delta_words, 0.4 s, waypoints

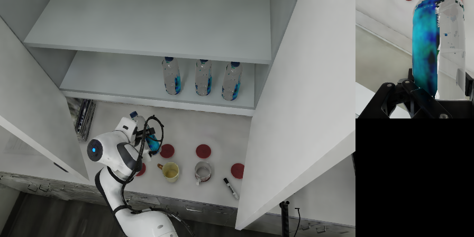R -203 961 480, 30 78 54, -90 42 -10, 65. Camera 1408, -6 87 50, 100 7 0

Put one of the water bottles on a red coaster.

R right 57 down 126 near 64 tipnear 19 cw 7 tipright 20 close 40
